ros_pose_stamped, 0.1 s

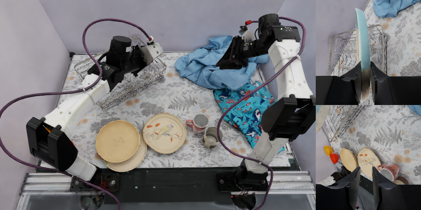R 402 -218 278, 41 61 -68, -2 -74 -67, 21. L 424 93 277, 72 -52 -46, -70 -51 -50, 12. Camera -128 22 849, 52 2 -86, 0 -100 -2
right_pose: {position: {x: 0.4025, y: -0.2180, z: 0.2776}, orientation: {x: -0.913, y: 0.084, z: -0.191, w: 0.351}}
right_gripper: {position: 0.0209}
left_pose: {position: {x: 0.4242, y: 0.0926, z: 0.2775}, orientation: {x: 0.699, y: -0.493, z: 0.518, w: 0.006}}
left_gripper: {position: 0.0121}

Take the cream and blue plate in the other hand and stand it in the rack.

right_pose: {position: {x: 0.4024, y: -0.2180, z: 0.2813}, orientation: {x: -0.912, y: 0.079, z: -0.198, w: 0.351}}
right_gripper: {position: 0.0215}
left_pose: {position: {x: 0.4315, y: 0.1012, z: 0.2870}, orientation: {x: 0.724, y: -0.468, z: 0.484, w: 0.149}}
left_gripper: {position: 0.0000}
